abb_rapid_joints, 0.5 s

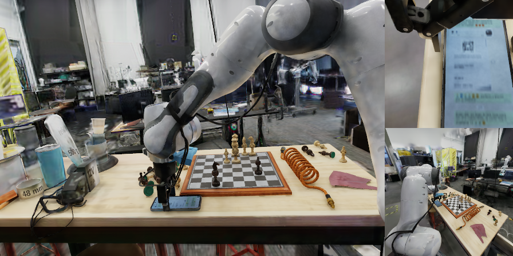R joints 22 23 14 -113 -8 136 -27, 502 347 6, -1 0 -100, 92 -40 0, 88. Camera -217 432 441, 94 -25 -24, -28 -95 -10
MoveAbsJ [21.7,23.2,13.6,-113.3,-8.0,136.4,-26.8], vmax, fine, tool0;
g_MoveTo 88.2;

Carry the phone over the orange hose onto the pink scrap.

MoveAbsJ [21.7,23.4,13.6,-113.3,-8.0,136.8,-26.7], vmax, fine, tool0;
g_MoveTo 48.4;
